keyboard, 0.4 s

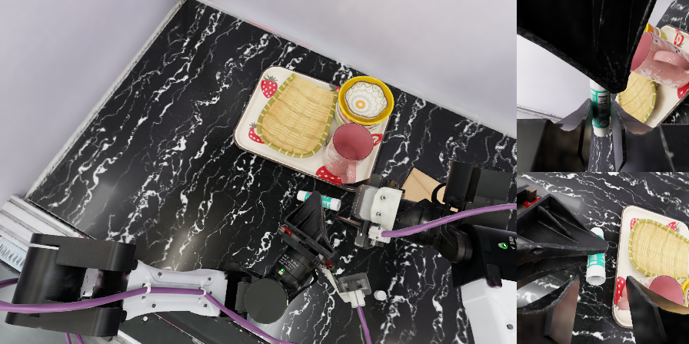R 140 540 126, -82 43 37, 25 -31 92, 49. L 103 562 128, 64 -7 77, 36 90 -22, 19. Camera 766, 0 95 31, 100 0 0

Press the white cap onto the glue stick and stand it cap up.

R> d34 r14 s18 k1 e2 L> x19
